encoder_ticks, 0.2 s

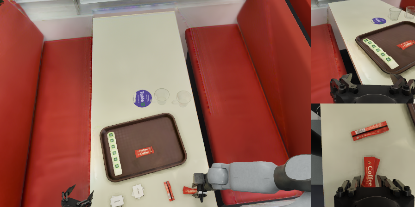R joints 58 51 -131 120 64 -20 -15, 319 -161 21, -1 22 -97, 100 5 0, 39. L joints 117 -70 -71 -136 -23 32 31, 293 337 125, 79 -20 -59, -25 -97 -1, 89. Camera 61 -6 1308, 50 3 -87, 4 -100 -1
2712,2629,556,3411,2771,1822,1880,39,3382,1255,1235,505,1785,2414,2399,89

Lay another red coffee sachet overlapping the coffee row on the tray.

2707,2632,557,3406,2766,1826,1878,16,3382,1255,1235,505,1785,2414,2399,89
